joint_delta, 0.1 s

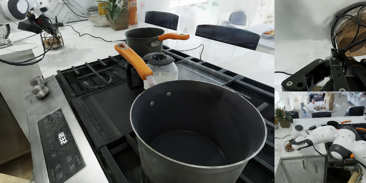R joints 30 34 -25 -93 7 158 22, 812 101 71, 54 -7 -84, 24 97 7, 4. Camera -58 -641 333, 80 25 -54, 26 -96 -5

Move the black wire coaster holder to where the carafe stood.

R488498515497508509483529
